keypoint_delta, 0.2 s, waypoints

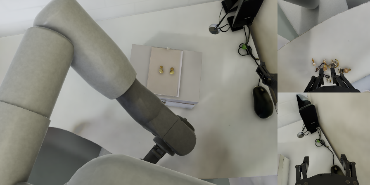R 368 692 241, 16 57 81, 98 1 -21, 72. L 81 870 64, 0 100 1, -75 -1 66, 17. Camera 917, 0 97 25, 100 0 0

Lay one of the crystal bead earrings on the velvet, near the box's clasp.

L499506493501500495493500500
